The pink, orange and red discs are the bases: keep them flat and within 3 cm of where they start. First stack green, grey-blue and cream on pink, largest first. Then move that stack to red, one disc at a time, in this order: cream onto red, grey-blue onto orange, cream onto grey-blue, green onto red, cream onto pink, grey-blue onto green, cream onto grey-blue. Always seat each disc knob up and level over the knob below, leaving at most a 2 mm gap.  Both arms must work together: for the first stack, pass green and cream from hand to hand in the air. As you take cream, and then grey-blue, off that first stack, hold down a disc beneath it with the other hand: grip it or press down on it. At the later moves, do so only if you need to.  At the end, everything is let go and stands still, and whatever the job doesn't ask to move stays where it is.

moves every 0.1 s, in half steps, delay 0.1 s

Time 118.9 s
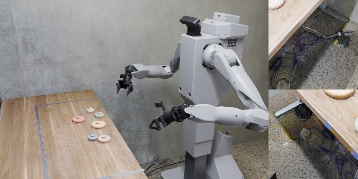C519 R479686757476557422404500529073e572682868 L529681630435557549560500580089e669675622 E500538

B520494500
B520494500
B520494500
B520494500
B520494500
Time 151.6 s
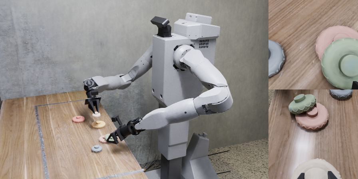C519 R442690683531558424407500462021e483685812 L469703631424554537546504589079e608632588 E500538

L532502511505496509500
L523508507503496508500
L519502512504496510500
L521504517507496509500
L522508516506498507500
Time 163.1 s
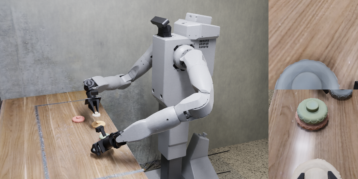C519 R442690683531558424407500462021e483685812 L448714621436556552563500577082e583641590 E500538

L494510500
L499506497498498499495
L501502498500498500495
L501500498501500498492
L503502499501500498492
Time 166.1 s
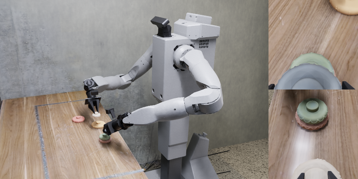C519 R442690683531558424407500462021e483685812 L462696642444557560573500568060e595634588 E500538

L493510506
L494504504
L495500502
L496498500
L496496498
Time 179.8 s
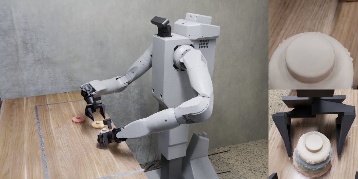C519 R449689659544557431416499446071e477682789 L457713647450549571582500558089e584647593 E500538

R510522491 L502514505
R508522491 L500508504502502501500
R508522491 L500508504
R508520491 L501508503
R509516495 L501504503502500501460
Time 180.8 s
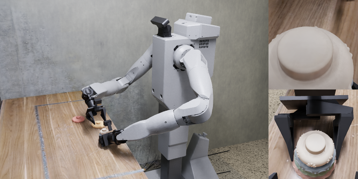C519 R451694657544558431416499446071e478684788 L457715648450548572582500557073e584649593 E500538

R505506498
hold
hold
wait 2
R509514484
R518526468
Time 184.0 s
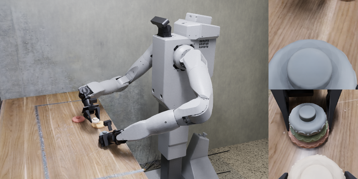C519 R441696669541558430414499449051e478683796 L457715648450548572582500557073e584649593 E500538

R455502566501504498490
R455502566
R455502566
R452502567500504500490
R450502568
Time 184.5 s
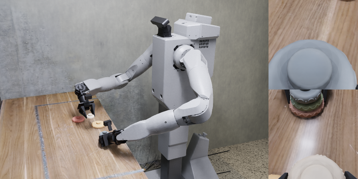C519 R431696683540558429413499450051e477681805 L457715648450548572582500557073e584649593 E500538

R454504567
R452504567501504498490
R452500567
R455500566500504500490
R452502567
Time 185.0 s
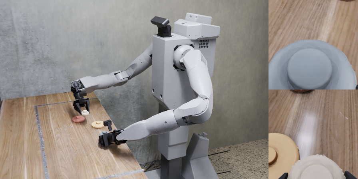C519 R420697698538558428412499452051e476678813 L457715648450548572582500557073e584649593 E500538

R454500567500504500490
R453502565
R452498567500504500490
R454500563
R458498558500504500490
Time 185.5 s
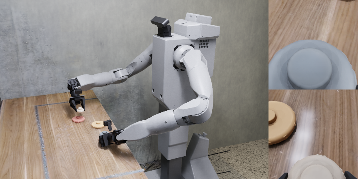C519 R410699713537558428411500454051e475675819 L457715648450548572582500557073e584649593 E500538

R469498541
R478504532e491482520
R481510525e491482516
R476510525500502500490
R478502521
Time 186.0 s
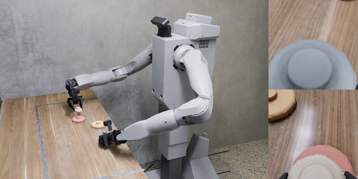C519 R405702721537558428411501455051e474672822 L457715648450548572582500557073e584649593 E500538

R488502508
R496502498
R498506495e496492505
R500508496e495492507
R499508497
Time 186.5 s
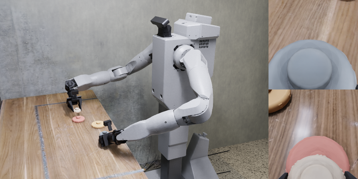C519 R404705722536558427410501456051e474672823 L457715648450548572582500557073e584649593 E500538

R496502500
R494498500
R496496500
R495496502
R497494503
R497494501
R498494499
R498496499
R497496501
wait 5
R505506483
R512512466
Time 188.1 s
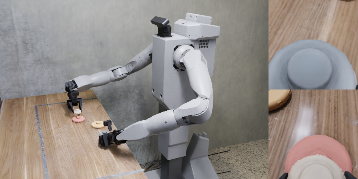C519 R404706722536558427410500456051e474672822 L457715648450547572582500557072e584649593 E500538

R515516461
R519516460
R515520476
R507522490
R503524497
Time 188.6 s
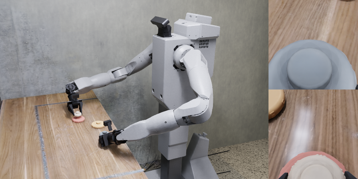C519 R406707715535557426410500457051e474673819 L457715648450547572582500557072e584649593 E500538

R504526500
R504522500
R505520498
R505516498501500498520
R505512498501500498520
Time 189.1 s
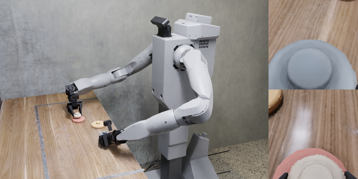C519 R405710715535557426410499457051e474674818 L457715648450547572582500557072e584649593 E500538

R505510498500500500518
R504508500
R506508500
R506508500
R504506502
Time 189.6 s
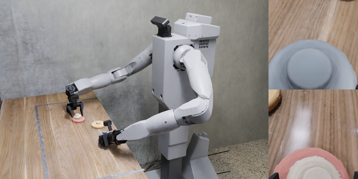C519 R405710715535557426410499457068e474674818 L457715648450547572582500557072e584649593 E500538

R498484506
R496462509
R505446498502498501500
R514438488
R527452466500496500500
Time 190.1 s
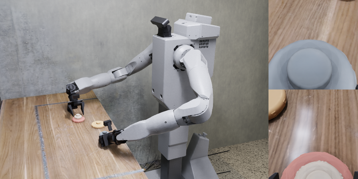C519 R407707715536558427410501457068e474674819 L457715648450547572582500557072e584649593 E500538

R540468447
R540484445499496502500
R548490438499494502500
R550492439
R546490441498496499500
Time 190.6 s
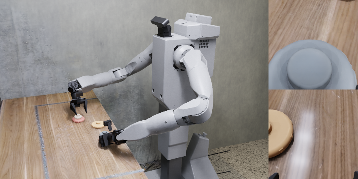C519 R415700704537558428411500455068e474674817 L457715648450547572582500557072e584649593 E500538

R546488441498496499507
R547490440500496500507
R547492440
R548488438500496500500
R548488438500496500500
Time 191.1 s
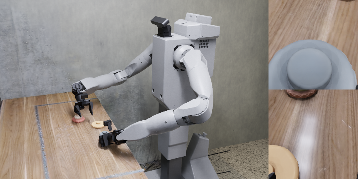C519 R426698690539558428412501452074e474677811 L457715648450547572582500557072e584649593 E500538

R546488441500494500500
R547488440499494502506
R545484439499496502506
R543482440
R545484439497496501500
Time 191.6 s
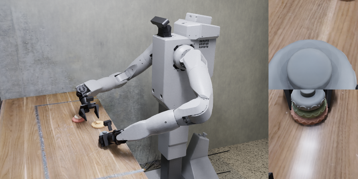C519 R437697676542558430414501450079e475679803 L457715648450547572582500557072e584649593 E500538

R545488439
R545490441500496500500
R528492464
R520496469
R517504470
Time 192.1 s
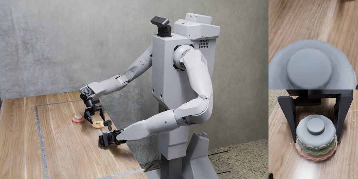C519 R447696664544557431415501447079e476681794 L457715648450547572582500557072e584649593 E500538

R518506473
R520506474500496500500
R515504480
R507508488
R503506493
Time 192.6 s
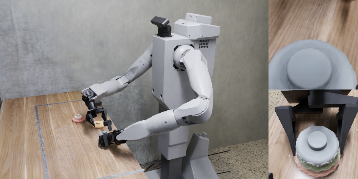C519 R451697659545557431416501446079e477682791 L457715648450547572582500557072e584649593 E500538

R500512494
R503516493
R504514491
R503510493
R502506496
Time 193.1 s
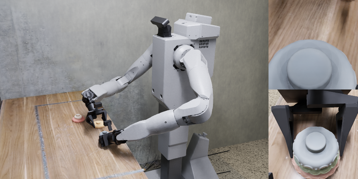C519 R451699657544557431416500446079e477683789 L457715648450547572582500557072e584649593 E500538

hold
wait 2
R510512482
R520522467
R532532455
R538532451
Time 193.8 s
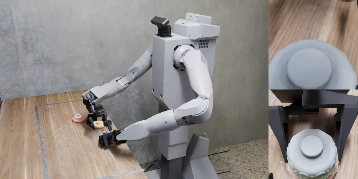C519 R453702653543558431416500446079e478684787 L457715648450547572582500557072e584649594 E500538

R529530462
R522524474
R510516487
R505510493
R501508498500502500460
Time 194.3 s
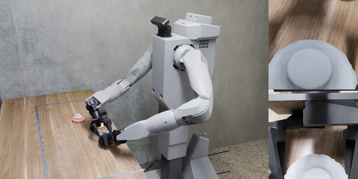C519 R458707646544557431416500446079e481686781 L457715648450547572582500557072e584649594 E500538

R500506500500502500460
R501504503500500500460
R499502502500500500460
R499502502500500500460
R502502501500500500460
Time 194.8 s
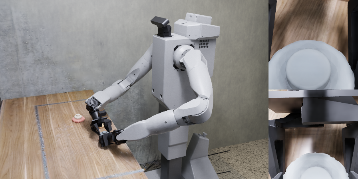C519 R458708646544557431416500446060e481686781 L457715648450547572582500557072e584649594 E500538

R499484502
R498466504
R494452515
R489440526500502500490
R479458550
R470478566499504502490
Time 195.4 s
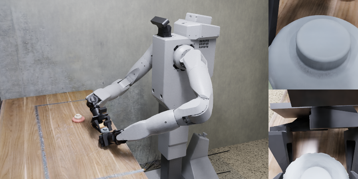C519 R459702649544558431415501447060e480685784 L457715648450547572582500557072e584649594 E500538

R468494571
R469496574500506500490
R477500575
R480500572501504498490
R476498572
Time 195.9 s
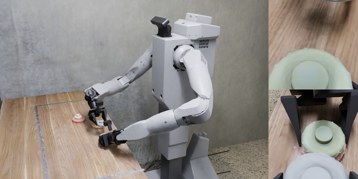C519 R451699665540558429413500450060e479684798 L457715648450547572582500557072e584649593 E500538

R473494573500504500490
R474494572e511500557
R476496572500504500490e513498557
R478500573500506500490
R479500571
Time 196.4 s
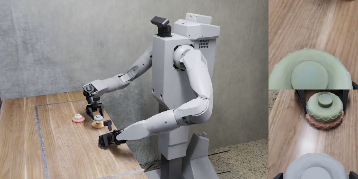C519 R445698682538558428412500453060e481683812 L457715648450547572582500557072e584649593 E500538

R475500574500504500490
R475498570
R481494561498502499490
R487500542
R492506534500502500490
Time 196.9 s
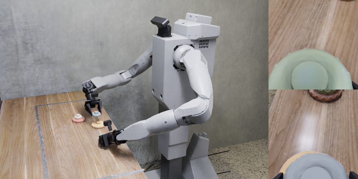C519 R440698697535558427410499456060e483681824 L457715648450547572582500557072e584649593 E500538

R495510528
R494510524
R495508517501502498490
R495506507
R499506497
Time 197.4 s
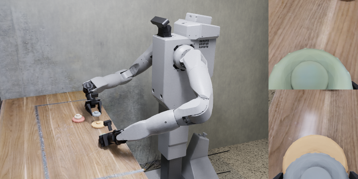C519 R439701703535559427410499456060e485680828 L457715648450547572582500557072e584649593 E500538

R501510492
R503512493
R503512493
R506510492
R502504494
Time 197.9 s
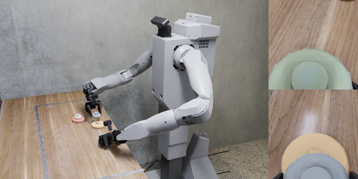C519 R439703702535559427410500457060e485681828 L457715648450547572582500557072e584649593 E500538

hold
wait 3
R504504486
R510512476
R518518468
R520518467
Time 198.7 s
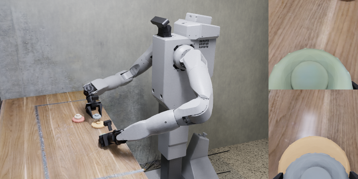C519 R441705699535558427410500457060e486682826 L457715648450547572582500557072e584649593 E500538

R514512471
R509510478
R505512487
R502518496
R500518500
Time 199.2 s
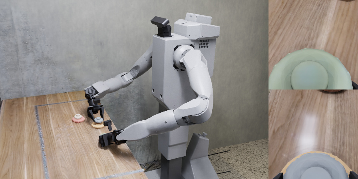C519 R443708694535558426410500457060e487685822 L457715648450547572582500557072e584649593 E500538

R499518502
R502516501
R503514499
R503510499500500500519 L500500500500500500518
R500504500500500500519 L500500500500500500518
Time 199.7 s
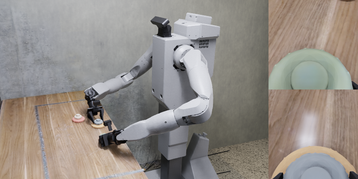C519 R443711694535558426410500457060e487685822 L457715648450547572582500557073e584649593 E500538

R502502501500500500518 L498500499500500500517
L505500504
hold
hold
hold
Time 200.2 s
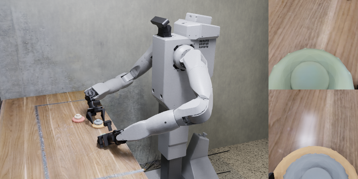C519 R443712694535558426410499457077e487685822 L456716648450548572582500557089e584648593 E500538

R498484506 L504476491
R495464511 L509456484
R476448525504500502500 L523432466
R460438537507500505500 L523408447502498505500
R441452542508500506500 L526414437503498508500
R430466542508500508500 L531436437504498506500
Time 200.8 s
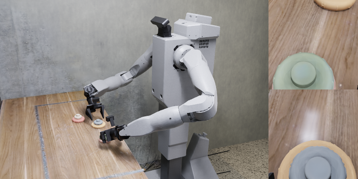C519 R440705699535561429410501457077e485682824 L462704643451546574583499556089e590643591 E500538

R433480539507500505500 L535450443507498505500
R435488542507502505500 L534452445507498505500
R436488543507502503500 L534452445506498507500
R438488543509500504500 L533450442506498507500
R432484543508500506496 L534452445504500506500
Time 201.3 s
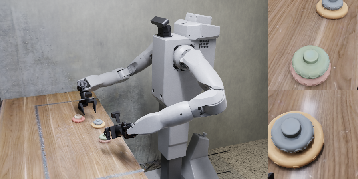C519 R426701708533566432410501457077e479675826 L469691630448540575582499557089e601635588 E500538

R430482542508500506500 L534454445504500506500
R437486541507500505500 L527456451504498506500
R437488541507500505500 L522464459503498503500
R442490539507500503500 L516474468503498503500
R445492533507502503500 L510478476e516498503
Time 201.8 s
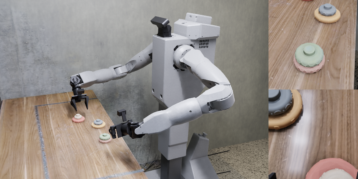C519 R412699717531571436410500456073e473670826 L477683620447535577582499557089e608629588 E500538

R462490523 L504484484
R471500516503500503500 L505498493
R475508513 L509512499
R476512511504500502500 L504506500
R484504506
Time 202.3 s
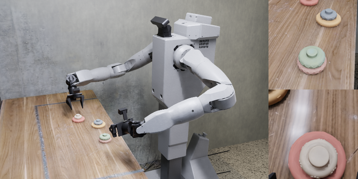C519 R403700723528574439409499458073e471667825 L478679618446534577582500557089e610629588 E500538

R494504498
R503508493e492490499
R504512491e494492500
R500508494
R495504496
